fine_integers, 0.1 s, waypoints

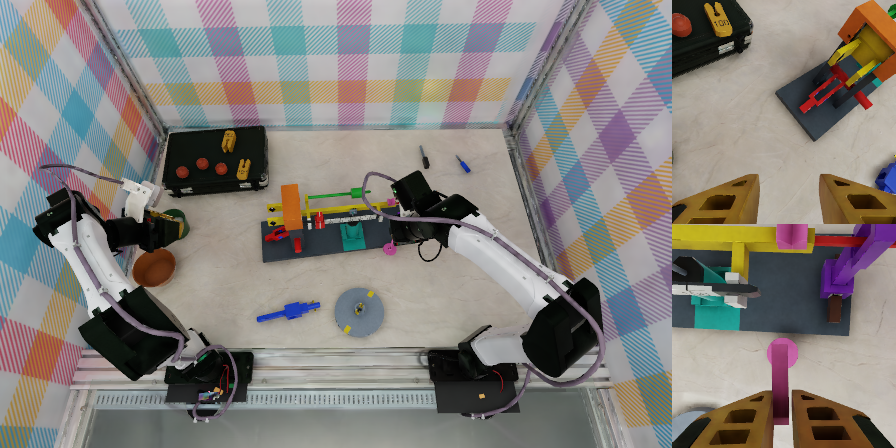R 278 -146 161, 41 15 -90, 20 -98 -7, 7. L 258 355 239, 54 -54 -64, -51 -82 26, 29. Camera -163 1 960, 50 1 -87, -1 -100 -1
27781,-14643,16061,-29459,-2745,-6503,739,25838,35520,23878,24330,-5406,9850,2931

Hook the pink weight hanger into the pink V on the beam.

30292,-14529,16111,-29700,-1937,-7732,0,25890,35520,23823,24430,-5357,9792,2998
